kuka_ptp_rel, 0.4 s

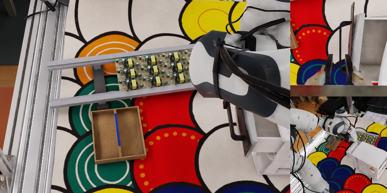R joints -9 -15 7 -151 2 137 43, 412 -13 207, 1 0 -100, -3 -100 0, 22. Camera -7 207 892, 54 -3 -84, -2 -100 2

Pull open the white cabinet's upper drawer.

PTP_REL {A1 -0.01, A2 4.83, A3 0.13, A4 -1.47, A5 -0.63, A6 6.23, A7 0.60}
GRIP(21.9)
